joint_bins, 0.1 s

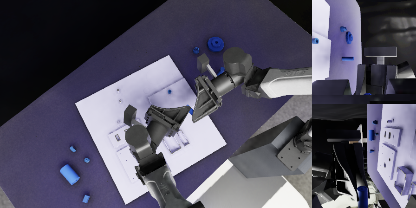R joints 12 99 40 35 -64 67, 293 -15 139, 21 96 -18, -2 -18 -98, 42. L joints -15 105 46 41 58 -71, 328 -11 141, 26 -95 -17, -1 -17 98, 12. Camera 236 198 880, 22 -20 -95, -68 -73 0

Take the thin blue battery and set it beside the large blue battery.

119 123 131 103 121 110 141 129 126 128 124 129 131 0
